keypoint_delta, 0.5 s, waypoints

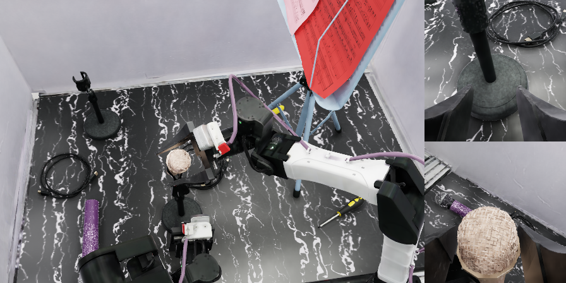R -87 696 418, -91 1 -41, -37 -44 82, 63. L -56 924 393, -15 8 99, 98 12 14, 48. Camera 991, 0 82 57, 100 -1 0

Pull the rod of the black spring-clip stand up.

R593543520475480544504519514 L502500502503494502494507498
